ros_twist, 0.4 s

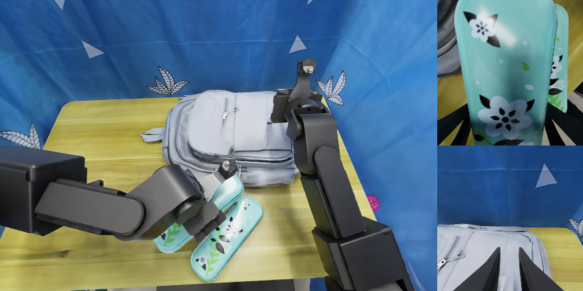R 586 -138 191, 92 7 -37, 7 -100 0, 21. L 314 68 113, 9 -13 -99, -78 -63 1, 79. Base. Camera 217 24 558, 50 1 -87, 1 -100 -1

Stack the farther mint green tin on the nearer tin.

right_twist: {linear: {x: 0.000, y: 0.000, z: 0.000}, angular: {x: 0.00, y: 0.00, z: 0.00}}
right_gripper: {position: 0.022}
left_twist: {linear: {x: -0.065, y: -0.101, z: -0.003}, angular: {x: -0.03, y: -0.01, z: 0.04}}
left_gripper: {position: 0.038}
cmd_vel: {linear: {x: 0.000, y: 0.000}, angular: {z: -0.003}}
